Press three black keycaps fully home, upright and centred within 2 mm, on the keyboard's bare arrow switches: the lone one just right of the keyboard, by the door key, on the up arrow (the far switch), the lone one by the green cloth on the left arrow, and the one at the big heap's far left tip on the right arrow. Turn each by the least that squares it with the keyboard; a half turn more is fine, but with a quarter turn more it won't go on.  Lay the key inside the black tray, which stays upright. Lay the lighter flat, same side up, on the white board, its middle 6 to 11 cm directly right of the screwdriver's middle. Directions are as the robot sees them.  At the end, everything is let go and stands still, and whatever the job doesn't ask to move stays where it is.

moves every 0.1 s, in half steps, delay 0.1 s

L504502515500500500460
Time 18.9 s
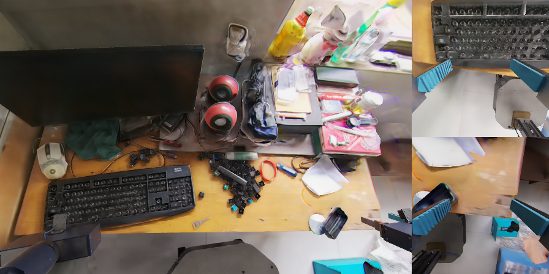C568 R656666248498596529599499511091e692645200 L434666245493596527599502517091e424646185

L509502529502500500460
L514504552504498500460
L520506571504498502468e494478532
L527508586506498503483e497472540
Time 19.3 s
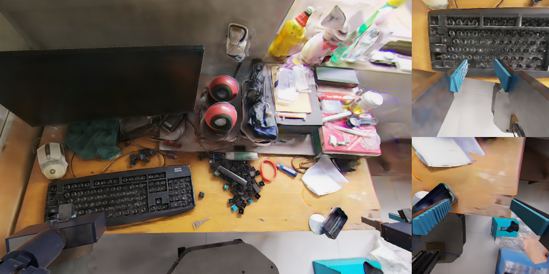C568 R656666248498596529599499511091e692645200 L437667253493595529598501519035e425644188

L528508594506498501495
L529508598506496501500
L529506600508496501500
L529506598508496501500
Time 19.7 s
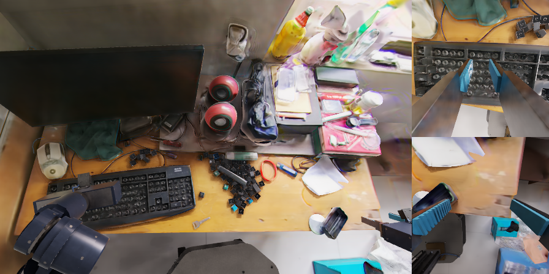C568 R656666248498596529599499511091e692645200 L442670273492594533597501522025e428639198

L529506596506496503500
L528508592506498503500
L528506592508498501500
L523510577506498501500
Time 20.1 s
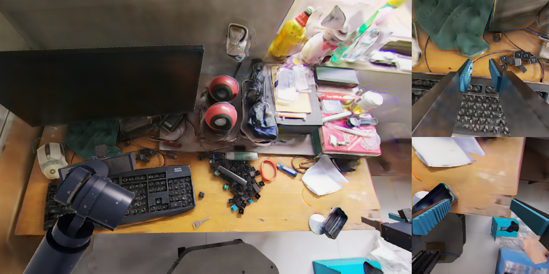C568 R656666248498596529599499511091e692645200 L448672293490592537597500526025e435632207

L519512565504498502500
L514518552
L513518544
L509512531
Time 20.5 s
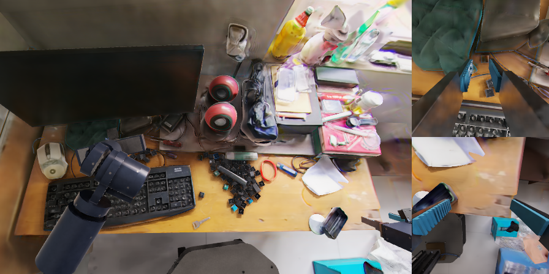C568 R656666248498596529599499511091e692645200 L452676306489592539596499528025e441627214

L506508521
L503504510
hold
hold
